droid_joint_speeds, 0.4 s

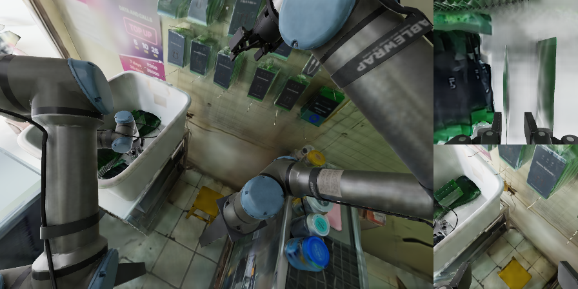R joints -72 -54 -110 -79 84 15, 370 -353 435, 48 3 -88, 2 -100 -2, 88. L joints -101 -149 -101 -22 89 306, 557 60 -243, -1 0 -100, 68 -74 0, 26. Camera -59 -40 663, 49 -36 -80, -37 -91 19

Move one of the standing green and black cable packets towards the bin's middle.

[0.00, 0.00, 0.00, 0.00, 0.00, 0.00, 0.00, 0.01, 0.00, -0.02, 0.03, 0.00, 0.01, 0.70]
